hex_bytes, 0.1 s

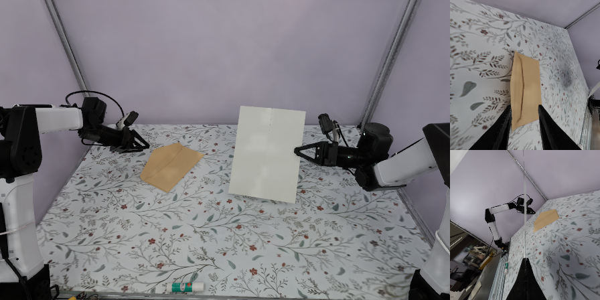R 201 465 541, -97 1 23, 17 70 70, 0. L -291 551 672, 72 63 30, 69 -59 -41, 38. Camera 646, -1 65 76, 100 2 0

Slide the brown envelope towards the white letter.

7FF7F87FF800800800FFF8038038047F87F97F9958
